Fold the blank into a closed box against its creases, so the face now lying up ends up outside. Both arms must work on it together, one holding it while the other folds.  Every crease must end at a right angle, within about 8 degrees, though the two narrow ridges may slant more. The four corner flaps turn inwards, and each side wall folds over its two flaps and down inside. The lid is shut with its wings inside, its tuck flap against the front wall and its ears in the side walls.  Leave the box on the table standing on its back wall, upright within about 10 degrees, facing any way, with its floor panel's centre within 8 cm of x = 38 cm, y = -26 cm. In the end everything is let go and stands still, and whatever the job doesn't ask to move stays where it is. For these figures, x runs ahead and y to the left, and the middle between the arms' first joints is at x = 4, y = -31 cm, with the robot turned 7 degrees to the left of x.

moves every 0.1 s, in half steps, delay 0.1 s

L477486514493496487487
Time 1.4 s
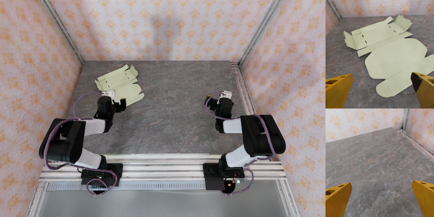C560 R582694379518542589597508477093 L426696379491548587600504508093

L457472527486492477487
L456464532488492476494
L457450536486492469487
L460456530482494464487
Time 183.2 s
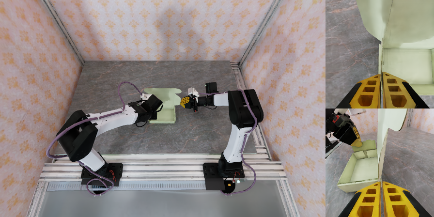C560 R525695372404526507508506599000 L479698357503584553600495502001

R469476488513504496500
R463476494513504496500
R473474501513506496500
R486474508516506496500
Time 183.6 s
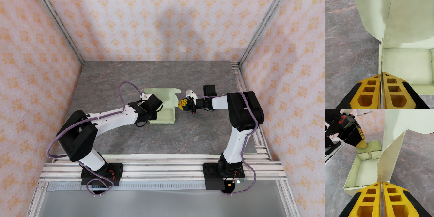C560 R521695368403526505507507599000 L479698357503584553600495502001

R494474511516506496500
R496476510516506496500
R514476506514506497500
R532476505514506497500
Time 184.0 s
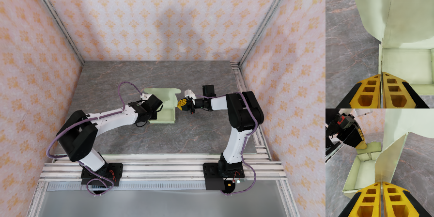C560 R521694369404526506508506600000 L479698357503584553600495502001

R548480504511504497500
R558488497509504497500
R533494477505502487500
R505496459503498477500
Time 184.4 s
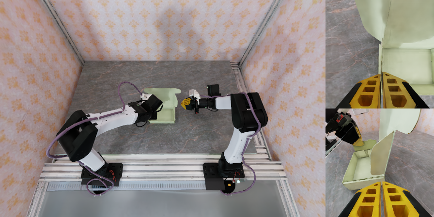C560 R528694370405528511512504599000 L479698357503584553600495502001

R492490463505498479500
R490504457502500473500
R492520457498502472500
R494526456496504470500
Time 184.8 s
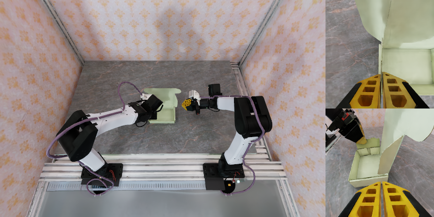C560 R527692366407535511512500599000 L479698357503584553600495502001

R495518469499504476500
R498512474499504479500
R502510479499504482500
R501512475498504480500
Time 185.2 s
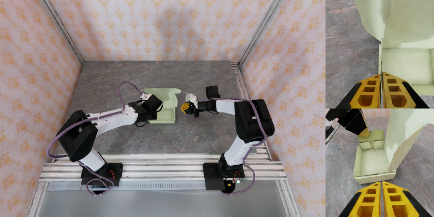C560 R526694362411544511513500599000 L479698357503584553600495502001

R498512472498504480500
R498512472498504480500
R498510474496504482500
R502508482497506486500
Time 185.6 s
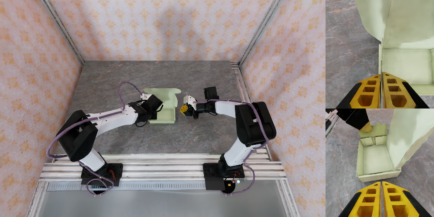C560 R525696359415551512513499599000 L479698357503584553600495502001

R503506486496506490500
R505504487496504493500
R504502490497504494500
R503500489497502494500
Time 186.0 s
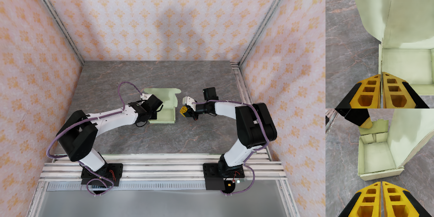C560 R525696358416553512514500599000 L479698357503584553600495502001

R502500490
R502500490
R502500493
R502502496
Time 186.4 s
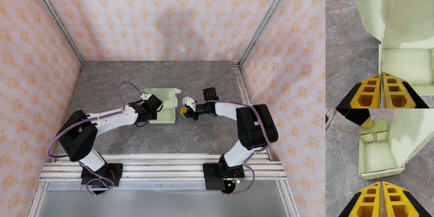C560 R526696358417555512515500599000 L479698357503584553600495502001

hold
hold
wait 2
R485504493
R473510487501500499500
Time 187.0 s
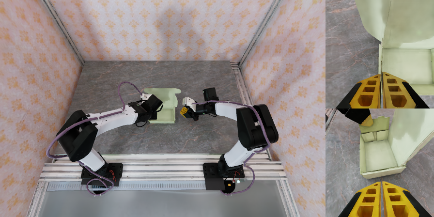C560 R526697357418556511515502599000 L479698357503584553600495502001

R475510491
R476506504510502499500
R481502515513504499500
R480504514513504499500
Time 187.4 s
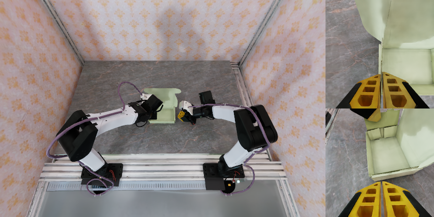C560 R522700352419558508514505599000 L479698357503584553600495502001

R480504514511504500500
R484502518513504502500
R484504521513504502500
R485508522511502503500
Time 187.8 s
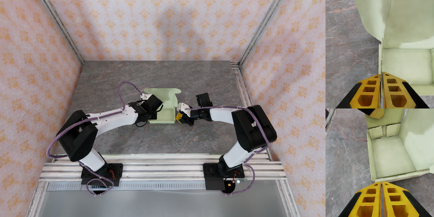C560 R520702351420559509514504599000 L479698357503584553600495502001

R484514521511502503500
R488518520508502503500
R493522518507502502500
R497524517
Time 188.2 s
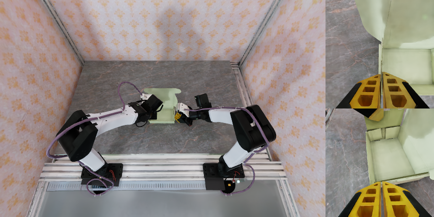C560 R518702351419558511514501599000 L479698357503584553600495502001

R495520515
R497518514
R497518514
R498520513
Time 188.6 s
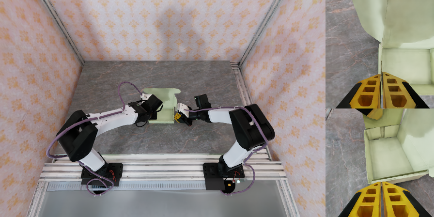C560 R518703352419558512515500599000 L479698357503584553600495502001

R497524511
R497526511
R498524510
R498524510
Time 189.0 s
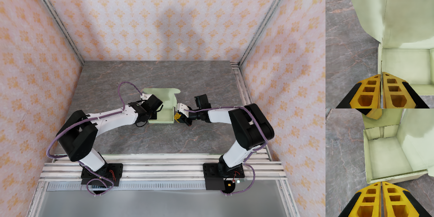C560 R518703352419558513515499599000 L479698357502584553600496502001

R500522508
R500522508
R498522507
R497514508
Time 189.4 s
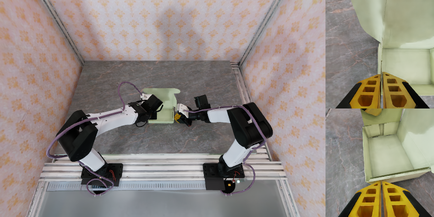C560 R518705352419558512515500599000 L479698357502584553600496502001

R498504510
R497500508
R497500506
R498502504
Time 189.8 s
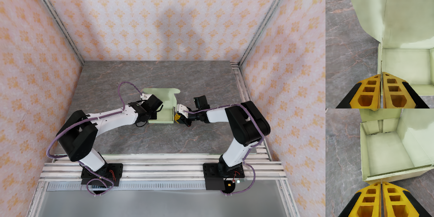C560 R517707353420558513515499599000 L478698357502584554600496502001

hold
R499504501
hold
hold
